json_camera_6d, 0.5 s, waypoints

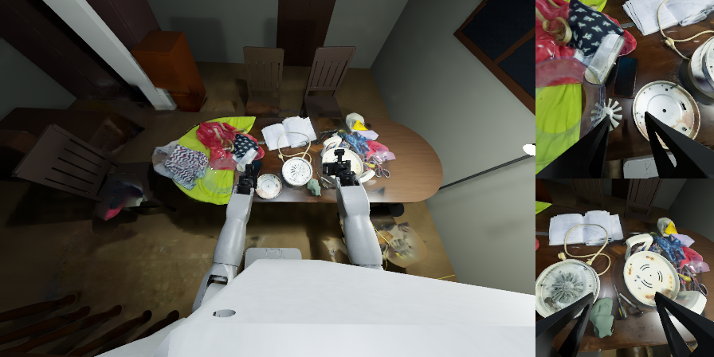R 366 -83 836, 11 -43 90, 99 -7 -15, 89. L -106 -1 922, 4 -27 96, 99 11 -1, 50. Camera 971, 1 -44 -90
{"right": {"position": [0.366, -0.083, 0.836], "rotation": [-0.124, -0.902, -0.414, 0.986, -0.065, -0.154], "gripper": 0.089}, "left": {"position": [-0.106, -0.001, 0.922], "rotation": [0.103, -0.956, -0.274, 0.994, 0.110, -0.011], "gripper": 0.050}}

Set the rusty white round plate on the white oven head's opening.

{"right": {"position": [0.365, -0.081, 0.838], "rotation": [-0.125, -0.902, -0.414, 0.986, -0.066, -0.155], "gripper": 0.089}, "left": {"position": [-0.082, 0.021, 0.960], "rotation": [0.110, -0.963, -0.246, 0.992, 0.123, -0.038], "gripper": 0.049}}
